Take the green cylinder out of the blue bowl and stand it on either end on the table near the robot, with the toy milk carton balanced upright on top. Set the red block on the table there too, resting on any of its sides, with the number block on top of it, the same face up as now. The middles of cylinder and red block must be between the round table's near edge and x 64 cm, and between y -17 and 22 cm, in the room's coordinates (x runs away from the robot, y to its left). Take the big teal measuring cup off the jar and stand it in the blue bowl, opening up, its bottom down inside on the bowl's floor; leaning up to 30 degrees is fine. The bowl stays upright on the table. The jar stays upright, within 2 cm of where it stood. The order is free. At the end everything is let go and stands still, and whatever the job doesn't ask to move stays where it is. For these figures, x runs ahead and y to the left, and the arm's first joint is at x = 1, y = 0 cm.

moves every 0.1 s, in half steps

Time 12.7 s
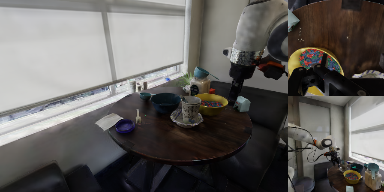C523 R591566385507597523441523422088e676482293

R489478507499500502460
R476456515497500503460
R439442539493502508460
R407438560487502513468
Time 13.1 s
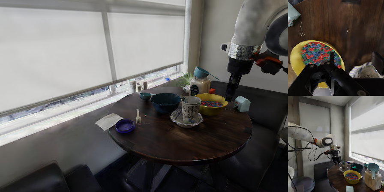C523 R586561388504597524440521423061e674481295

R380454579482502515478
R365472591478500516486
R358490599476500515500
R356500600476500515500
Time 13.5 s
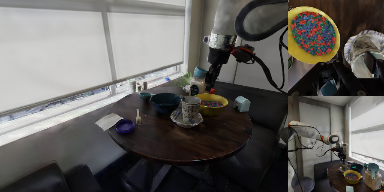C523 R568556399494598517437509423043e662481308

R353504602477500518500
R352506599477500518500
R355510598479500518500
R356516598479498518500
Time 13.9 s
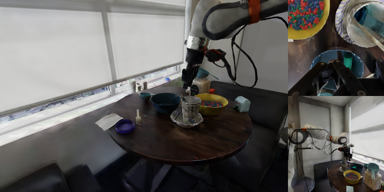C523 R550557411485598509436497423043e649485323

R362532596482498517500
R368548594482498517500
R395560577485498514500
R419564560486498510500
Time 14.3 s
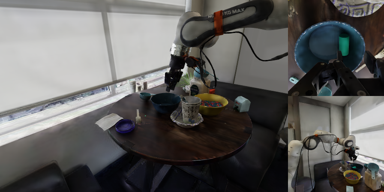C523 R530566424476597501436485425043e634497339

R447552540491496508500
R465536524494496506500
R477518513496496505500
R485508508498498506500
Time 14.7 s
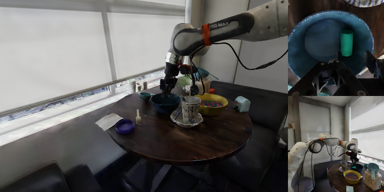C523 R526575427476597498436483425043e629503345

R488498505498498506500
R490494505498498506500
R492494506500498506500
R492494506500498506500
R492494506
R492494504
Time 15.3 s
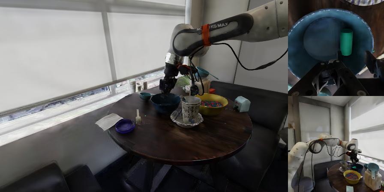C523 R525575428475597498436482425043e629503345

R494496504
R497498503
hold
hold
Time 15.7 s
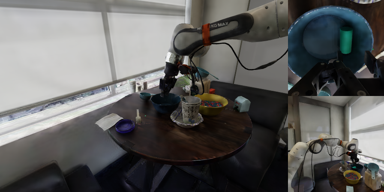C523 R525574428473596498437481425043e629503346

hold
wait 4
R501520504500496500500
R503542509500494500500
R498564506500494500500
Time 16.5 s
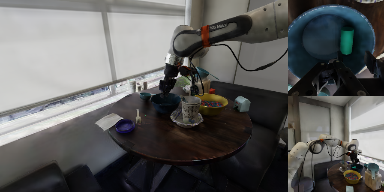C523 R525577429473596498439481423043e629504347

R494580500
R492580493
R491574489
R495558488
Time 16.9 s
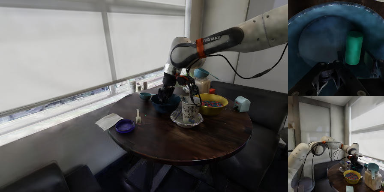C523 R523589429473596497440480423043e627508349

R499544489
R502528492
R506520494
R508510494
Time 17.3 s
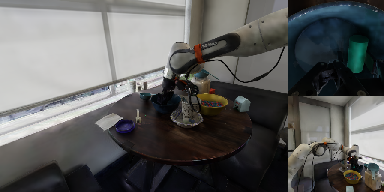C523 R522594429473596497440480423043e626509350

R509506492
R509504492
R509502492
R509502492
R509502492
R509502492
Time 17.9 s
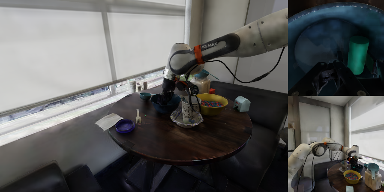C523 R522594429473596497440480423043e626509350

R509500492
R506496494
R506496494
R506496496
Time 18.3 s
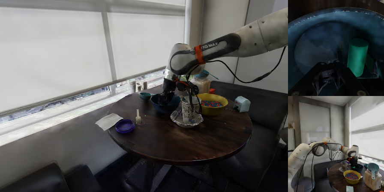C523 R523595429473596497440480423043e626508350

R503496499
hold
hold
hold
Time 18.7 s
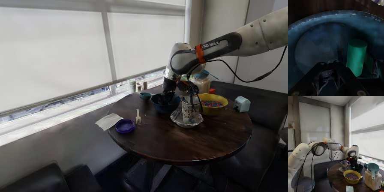C523 R523594428473596497440481423043e626508349

hold
hold
R499502502501500498460
R499502502501500498460
R499502502501500498460
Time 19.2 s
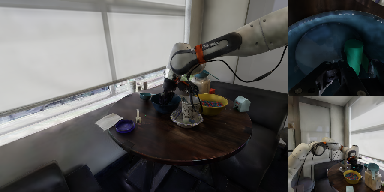C523 R523594428473596497440481423030e626508349

R497502501501500498468
R497502501501500498471
R497502501498500499471
R497502501498500499471
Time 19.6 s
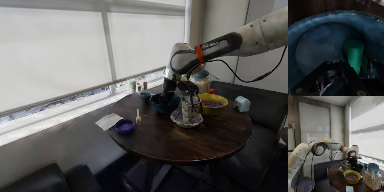C523 R523594428473596497440481423028e626508349

hold
R503476503
R509452505
R511412504499500497490
R515378501499498497490
R522350484502490488490
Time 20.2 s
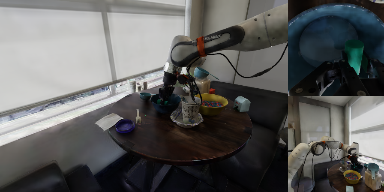C523 R523586429473596497440481422029e627507348

R531336470505484478490
R541346450510474463490
R548364438514466452490
R550396430516460444490
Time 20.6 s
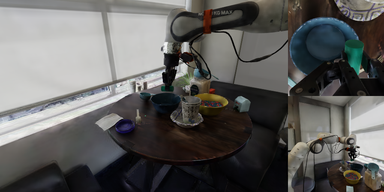C523 R530560420492600498451494413029e626504344

R552420431517456442490
R551444435515454442490
R551458441515454442490
R552470443515454442490
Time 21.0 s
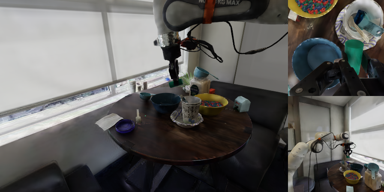C523 R538551406522597507475513404029e620504337

R552476443515454442490
R555478440515454440490
R558480437515452440490
R563486434515452440490
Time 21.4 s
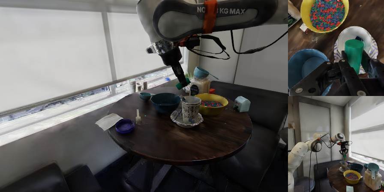C523 R544548396546586523504524403029e617504330

R571486431515452440490
R579488427516452438490
R583490426516452438490
R584500422516450438490
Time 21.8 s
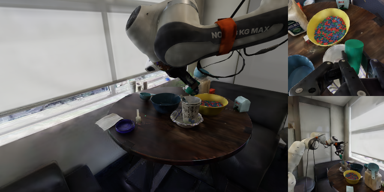C523 R550548386561569539531525408029e618500321

R582508422516448438490
R582524424516448438490
R582536424516448438490
R578564429517450440490
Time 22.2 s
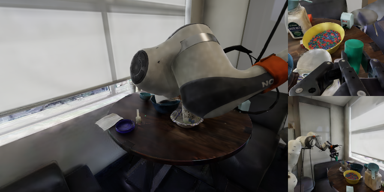C523 R559554372567543561561514422029e623494313

R574586434516450444490
R562612451515458454490
R547630465511464466490
R528626486508474482490
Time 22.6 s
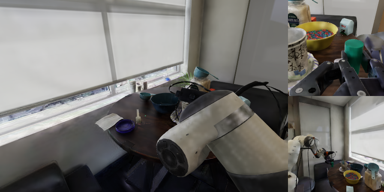C523 R568571362563523575577499436029e624493309

R513618498507482492490
R500592506504490499490
R492570506505494504490
R487548506504494508490
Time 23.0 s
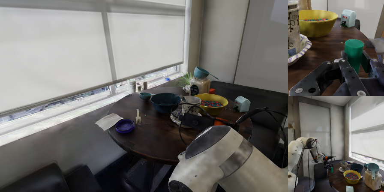C523 R571586361561518577579497439029e619497309

R487532506502494507490
R487518506501496509490
R489510507501496509490
R489506507501496509490
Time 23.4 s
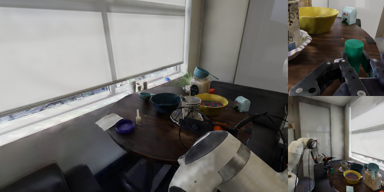C523 R570588361560518578579497439029e617498309

R489506507502496507490
R489506507502496507490
R489506507502496507490
R492504506500498506490
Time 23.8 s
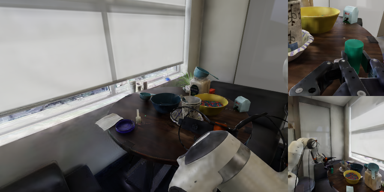C523 R569588362559519578580499440029e617498310

R497504503
hold
hold
hold
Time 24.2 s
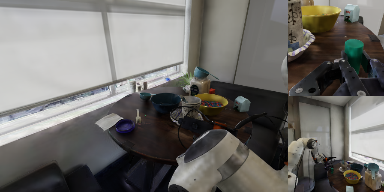C523 R569589362559520578580500440029e617498310

hold
hold
R502498501500500500530
R502498501501500498530
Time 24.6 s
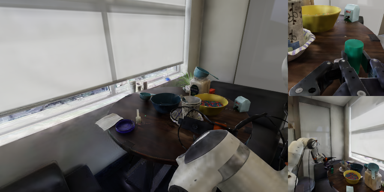C523 R569589362559520579580500440032e617498310

R502498501501500498530
R502498501501500498523
R502498501500500500514
R502498501500500500505
